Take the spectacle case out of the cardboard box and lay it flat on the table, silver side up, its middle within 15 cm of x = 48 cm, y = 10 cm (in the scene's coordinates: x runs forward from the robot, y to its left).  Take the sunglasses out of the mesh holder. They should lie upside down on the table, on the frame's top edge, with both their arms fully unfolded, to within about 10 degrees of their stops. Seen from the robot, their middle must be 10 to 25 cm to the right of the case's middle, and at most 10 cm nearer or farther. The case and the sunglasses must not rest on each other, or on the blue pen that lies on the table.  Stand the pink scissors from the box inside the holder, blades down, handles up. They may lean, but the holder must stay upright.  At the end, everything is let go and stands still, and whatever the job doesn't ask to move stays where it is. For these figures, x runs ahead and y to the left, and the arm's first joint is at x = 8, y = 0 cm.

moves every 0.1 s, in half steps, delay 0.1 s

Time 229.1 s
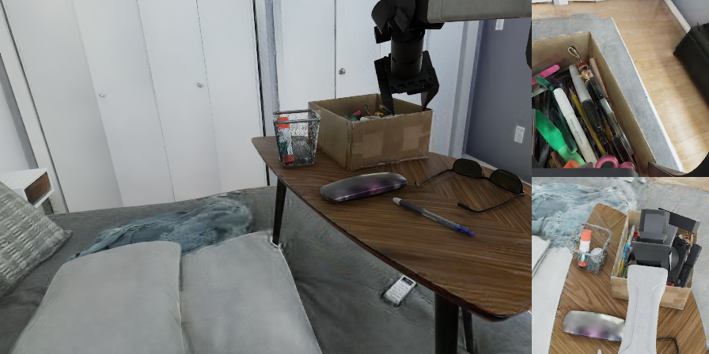C523 R576550446526569568597481482059

R488478497505500504500
R496480498
R502482499
R503488498
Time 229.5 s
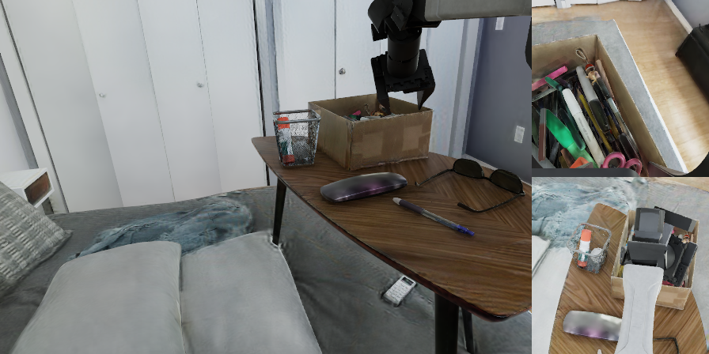C523 R574548445525568569597483482059

R504498499
R503504500
R503508500
R503506500
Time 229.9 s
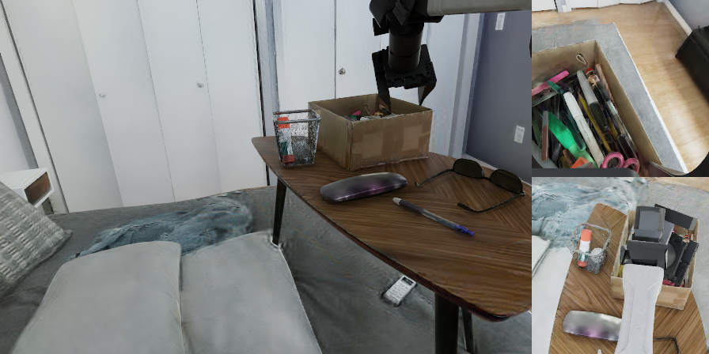C523 R574547445525567570597483482059

R503508500
R500506500
R500506500
R500506500
R500506500
R500506500
R500506500
R500506500
R500506500
R500506500
R502510499498498494500
R503514500496498488500
R504516499495498484500
R501518502496496481500
R497524502496494481500
R497528500494494479500
